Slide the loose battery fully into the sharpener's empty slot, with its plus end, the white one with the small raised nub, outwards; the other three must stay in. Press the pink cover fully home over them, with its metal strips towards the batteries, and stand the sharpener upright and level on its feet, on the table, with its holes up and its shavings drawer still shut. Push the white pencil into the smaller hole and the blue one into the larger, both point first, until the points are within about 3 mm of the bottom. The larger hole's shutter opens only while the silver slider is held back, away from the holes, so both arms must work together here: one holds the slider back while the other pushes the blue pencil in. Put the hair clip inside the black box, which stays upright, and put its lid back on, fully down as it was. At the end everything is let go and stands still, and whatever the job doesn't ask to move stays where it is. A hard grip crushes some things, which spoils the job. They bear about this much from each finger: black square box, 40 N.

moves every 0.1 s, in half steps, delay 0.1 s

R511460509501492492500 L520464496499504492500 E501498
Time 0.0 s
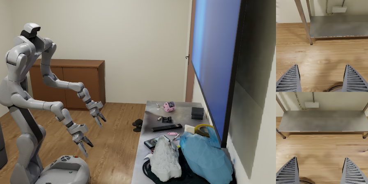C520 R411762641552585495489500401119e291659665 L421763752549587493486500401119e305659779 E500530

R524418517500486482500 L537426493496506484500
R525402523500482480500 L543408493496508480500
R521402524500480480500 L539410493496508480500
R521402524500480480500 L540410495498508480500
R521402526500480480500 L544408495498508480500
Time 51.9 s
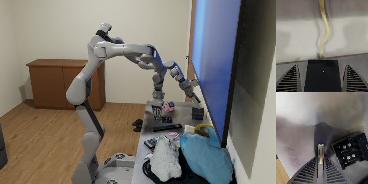C520 R536721693497600494588499452015e512587644 L624697708559579486477500403118e517615779 E500530

R499498506500500500510 L498504500
R496498504
R496498504
R496498504
hold
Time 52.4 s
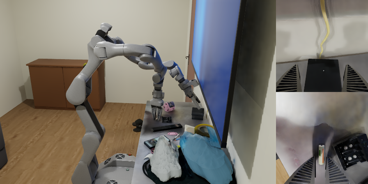C520 R536721694497600494588499452026e512587645 L624697708559579486478500403118e517615779 E500530

R503498508
R507500513
R508500515
R505500514
R505500512
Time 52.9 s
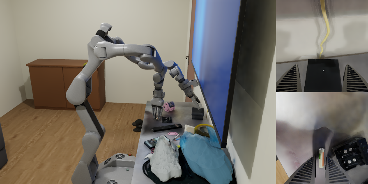C520 R537721696497600494588499452026e512588647 L624698708559580486478500403118e517615779 E500530

R505500512
R503500510
R503500508 Le494510499
R503500508 Le494512499
R503500508 L496506498
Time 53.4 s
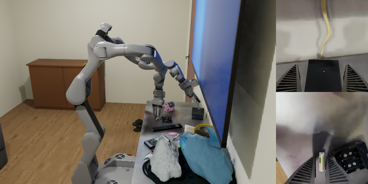C520 R538721699497600494588499452026e512588649 L624697708559579486478500403118e517616778 E500530

R503500508
R503500508
R503500508
R503500506
R503500506
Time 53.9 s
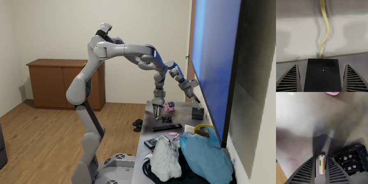C520 R539721700497600494588499452026e513589651 L624698708559580486478500403118e517616778 E500530

R503500506
R503500506
R502500504
R502500504
R505500506
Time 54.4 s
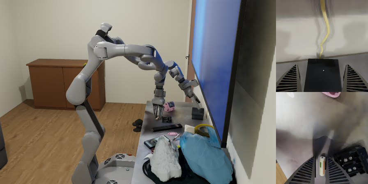C520 R539721701497600494588500452026e513589652 L624698708559580486478500403118e516617778 E500530

R505500506
R505500506 Le496510496
Le494512497
L493504495
hold
